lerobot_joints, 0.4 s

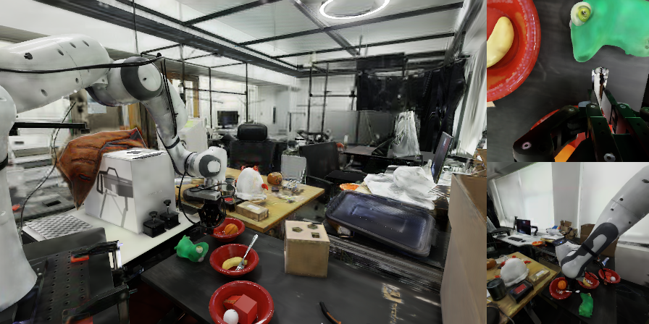R joints 30 63 -8 -83 6 133 -7, 569 241 77, -21 -14 -97, -46 89 -2, 13. Camera 164 -563 564, 57 80 -21, 82 -58 1
{"j1.pos": 30.2, "j2.pos": 63.3, "j3.pos": -7.9, "j4.pos": -83.5, "j5.pos": 5.8, "j6.pos": 132.6, "j7.pos": -6.7, "grip.pos": 14}

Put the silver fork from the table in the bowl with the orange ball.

{"j1.pos": 30.1, "j2.pos": 63.3, "j3.pos": -7.9, "j4.pos": -83.5, "j5.pos": 5.8, "j6.pos": 132.6, "j7.pos": -6.7, "grip.pos": 31}
